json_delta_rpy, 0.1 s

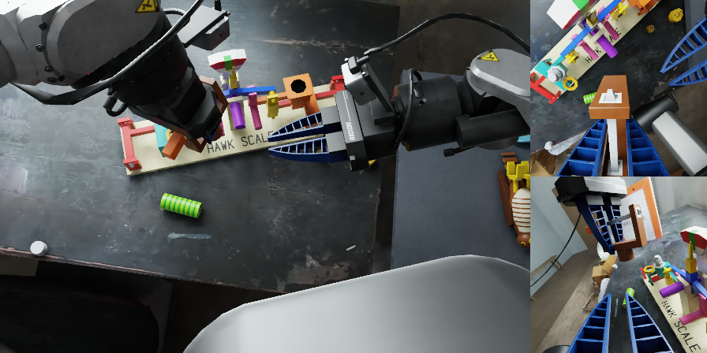R 366 -68 177, 8 98 -15, 91 -14 -38, 18. L 389 33 213, -16 -20 -97, -62 -75 25, 22. Camera 126 7 869, 28 -7 -96, -23 -97 0

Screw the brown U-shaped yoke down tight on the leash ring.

{"left": {"position": {"x": 3.7, "y": 2.6, "z": -4.1}, "rotation": {"roll": 0.6, "pitch": -0.9, "yaw": -1.5}, "grip": 0.00}}
